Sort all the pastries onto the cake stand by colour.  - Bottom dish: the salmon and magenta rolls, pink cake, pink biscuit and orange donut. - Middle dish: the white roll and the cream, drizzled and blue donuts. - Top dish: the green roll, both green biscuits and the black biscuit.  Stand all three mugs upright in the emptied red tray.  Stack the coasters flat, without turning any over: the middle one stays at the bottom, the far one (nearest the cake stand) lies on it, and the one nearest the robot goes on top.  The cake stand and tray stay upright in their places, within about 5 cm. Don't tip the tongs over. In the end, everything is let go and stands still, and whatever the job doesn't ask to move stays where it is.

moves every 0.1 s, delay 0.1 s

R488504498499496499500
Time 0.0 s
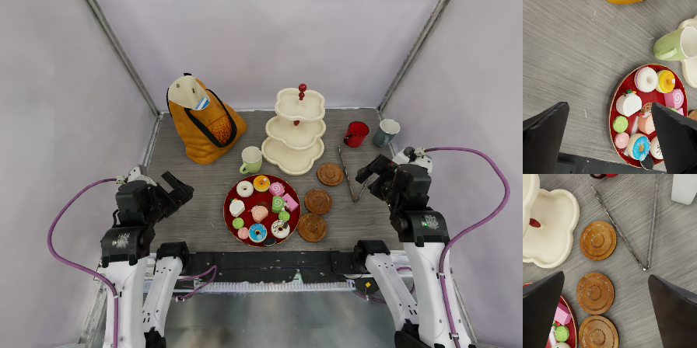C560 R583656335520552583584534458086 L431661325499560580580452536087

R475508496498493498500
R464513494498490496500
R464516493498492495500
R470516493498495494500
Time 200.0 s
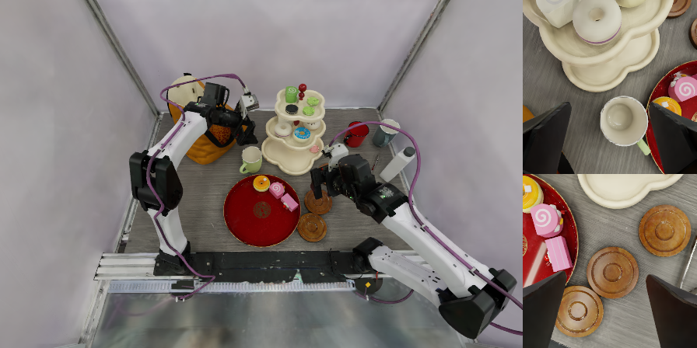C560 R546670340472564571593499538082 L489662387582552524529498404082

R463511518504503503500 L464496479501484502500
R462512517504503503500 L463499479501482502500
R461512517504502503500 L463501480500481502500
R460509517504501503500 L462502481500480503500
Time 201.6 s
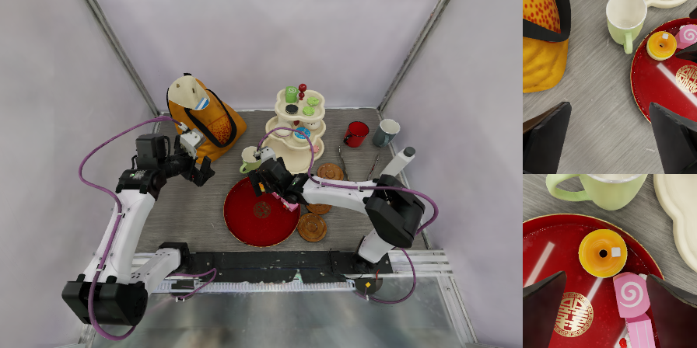C560 R498691353465564568588498547082 L448657350553554565576504435082

R494486508504503504500 L474517479490486501500
R494487507504503504500 L476517481490487501500
R495488507503503503500 L475517480491487501500
R495489506503502503500 L480516485492489501500
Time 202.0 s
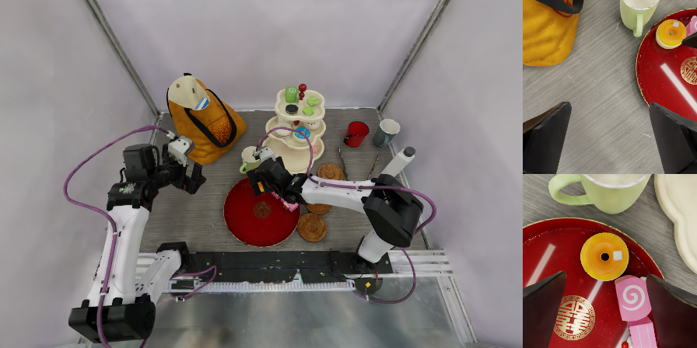C560 R497690354464563569588499547082 L441657343545556570583503444082

R496493503 L484514487493491500500
R499498501 L486514489492492500500
L485514490492492500500
L486514491493493500500
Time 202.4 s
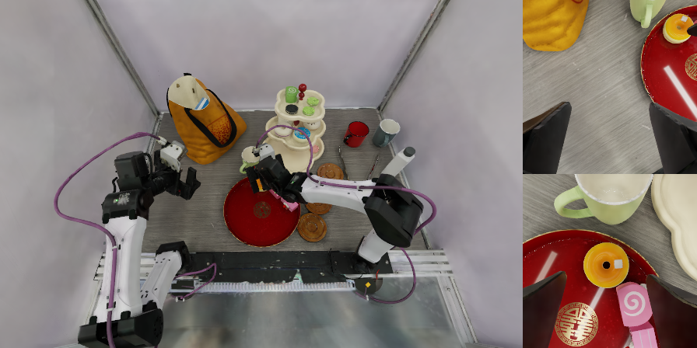C560 R496688355464560571589500545082 L437657339540556573587503451082

R501501498 L488513491494494501500
R501501498 L489512491494495501500
R501501499 L490511492494495500500
L490511493494495500500
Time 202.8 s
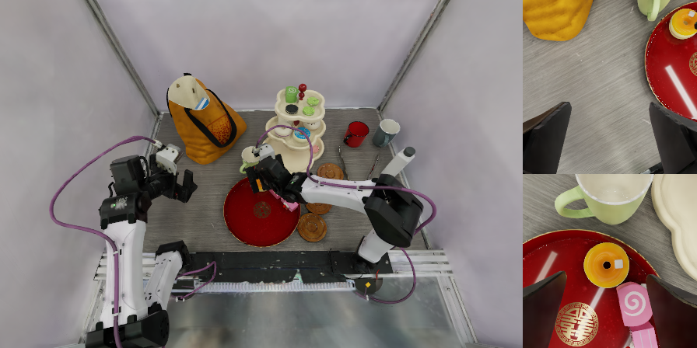C560 R496688355464560571589500545082 L434658337536557574589502455082

L492510495495496500500
R501501499 L495510496495498500500
R501501499 L497509498495499500500
R501501499 L497509499495499499500
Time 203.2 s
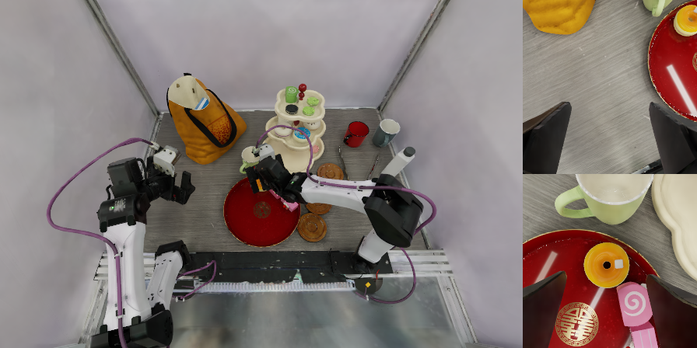C560 R496688355464560571589500545082 L433658335534558574590503457082

L497509499496499499500
L497508500496499499500
L498508500496499499500
L500507500496499499500
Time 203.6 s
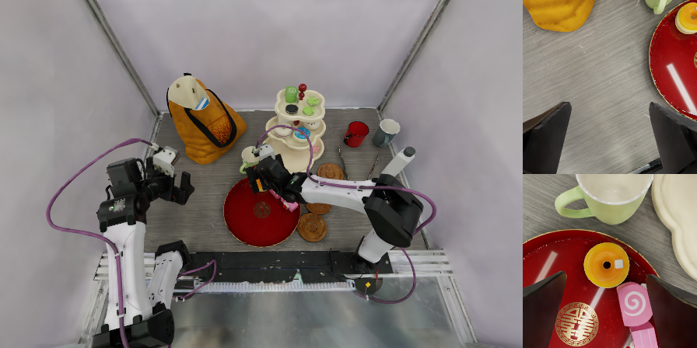C560 R496688355464560571589500545082 L432659335533559574591502458082

L500505500
L500502500
hold
hold
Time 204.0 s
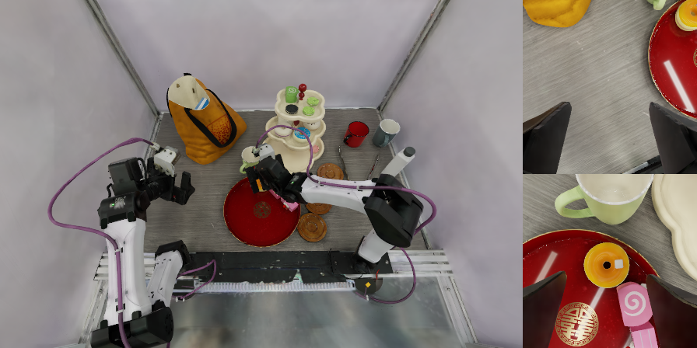C560 R496688355464560571589500545082 L432660335533561572591500458082

hold
R499514502
R498526504
R498527505
R498534505
R497532505
R495528506
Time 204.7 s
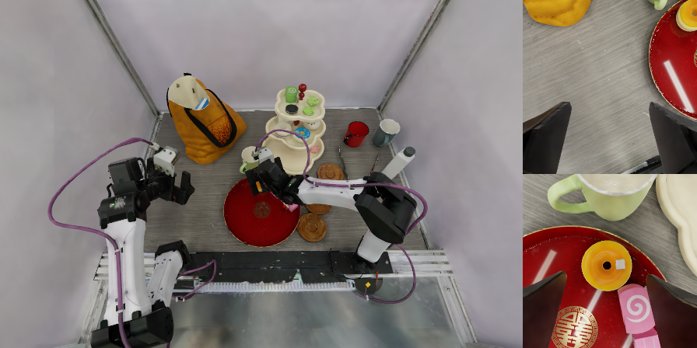C560 R495694356464561571589499545082 L432660335533561572591500459082

R496526506
R497520505
R498517505
R499516505
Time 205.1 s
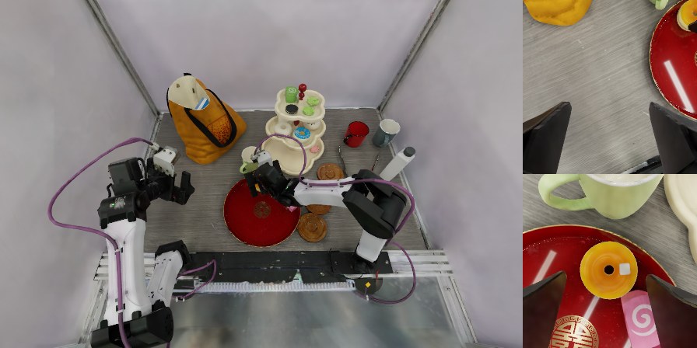C560 R494699357464560571589500545082 L432660335532561572591500459082

R500518504
R501521504
R501521504
R501519503
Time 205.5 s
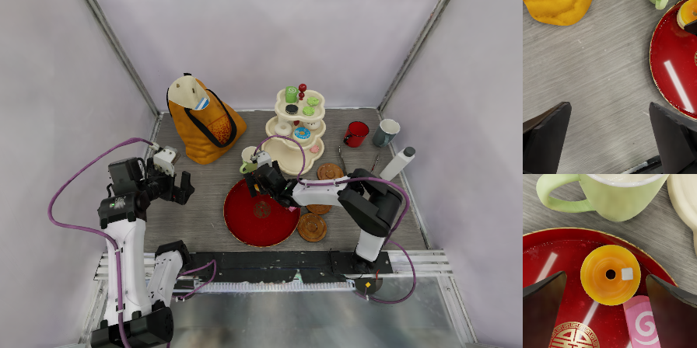C560 R493701357464560572589500545082 L432660335532561572591500459082

R502516503
R502512502
R502511502
R503511501
